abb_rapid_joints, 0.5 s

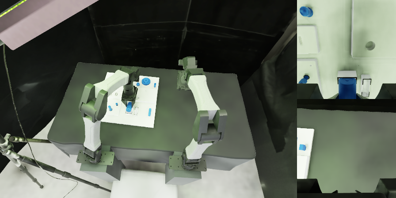R joints 7 95 85 -49 3 5, 378 -212 151, 50 0 -86, 0 -100 0, 32. L joints -24 116 91 -67 0 -20, 301 98 56, -2 0 -100, -7 -100 0, 29. Camera -170 -43 932, 52 3 -86, 6 -100 1
T_ROB_R: MoveAbsJ [6.5,95.4,84.7,-49.4,3.2,5.5], vmax, fine, tool0;
T_ROB_R: g_MoveTo 32.2;
T_ROB_L: MoveAbsJ [-23.9,115.5,91.2,-66.6,0.5,-20.1], vmax, fine, tool0;
T_ROB_L: g_MoveTo 29.2;

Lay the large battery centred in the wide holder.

T_ROB_R: g_MoveTo 31.9;
T_ROB_L: MoveAbsJ [-24.5,109.3,83.2,-58.4,-1.6,-21.5], vmax, fine, tool0;
T_ROB_L: g_MoveTo 0.0;
